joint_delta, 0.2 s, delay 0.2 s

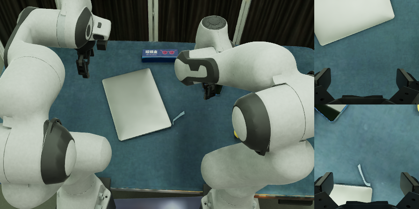R joints 17 -22 1 -160 1 139 35, 354 -137 194, 2 1 -100, -90 -45 -2, 85. L joints 0 -41 -1 -153 0 112 44, 329 243 320, -1 1 -100, -100 0 1, 85. Camera -425 -32 1286, 54 4 -84, 7 -100 0

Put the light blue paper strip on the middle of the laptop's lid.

R606677502480487683417500
